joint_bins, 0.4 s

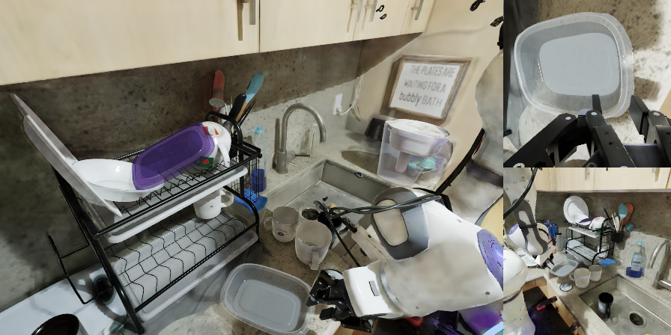R joints 9 -1 34 -157 -104 162 43, 309 286 103, 54 8 -84, -83 -14 -54, 34. Camera 221 597 638, 57 -64 -52, -75 -66 -1

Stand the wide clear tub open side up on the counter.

done
